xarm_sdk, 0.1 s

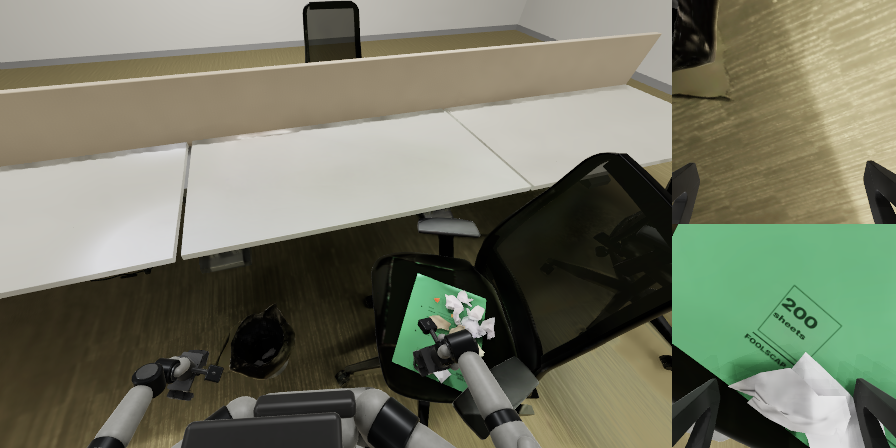R 161 -340 525, 14 17 -98, 22 -97 -13, 74. L 174 379 460, 0 -1 -100, -98 17 0, 89. Camera -117 -48 1466, 68 -4 -73, -6 -100 0
right.set_servo_cartesian([160.7, -339.9, 525.5, -172.2, -9.9, 11.4])
right.set_gripper_position(696)
left.set_servo_cartesian([174.1, 379.3, 460.1, 179.9, -0.5, -100.0])
left.set_gripper_position(839)

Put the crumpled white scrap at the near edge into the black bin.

right.set_servo_cartesian([163.9, -340.3, 526.2, -172.8, -10.4, 12.1])
right.set_gripper_position(323)
left.set_servo_cartesian([174.2, 379.2, 460.1, 179.9, -0.6, -99.9])
